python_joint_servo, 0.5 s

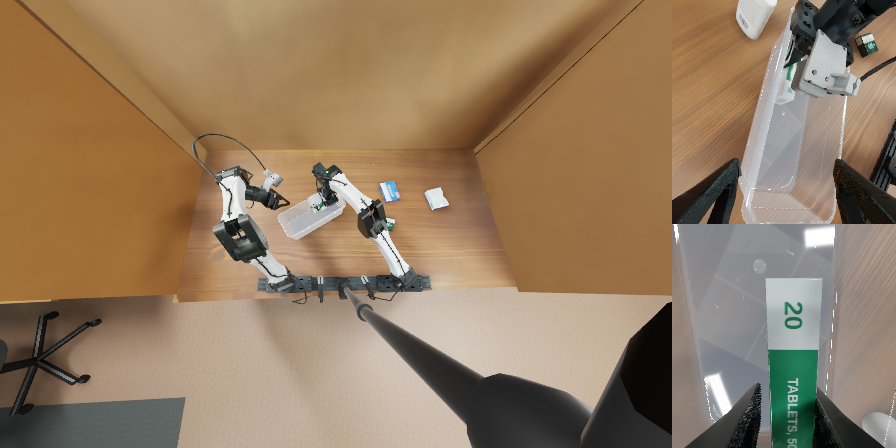R joints 38 152 142 -79 -10 -84, 388 85 45, -8 16 -98, 85 53 2, 31. L joints 21 109 94 -84 42 63, 341 263 182, 13 -68 -73, -63 -62 47, 62. Camera -19 43 922, 32 -1 -95, -1 -100 0
right.servo_j([0.671, 2.644, 2.485, -1.370, -0.173, -1.465])
right.gripper.move(0.031)
left.servo_j([0.360, 1.908, 1.634, -1.473, 0.740, 1.093])
left.gripper.move(0.062)

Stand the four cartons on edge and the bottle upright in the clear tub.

right.servo_j([0.669, 2.499, 2.492, -1.413, -0.171, -1.464])
right.gripper.move(0.040)
left.servo_j([0.237, 1.641, 1.313, -1.219, 0.770, 1.138])
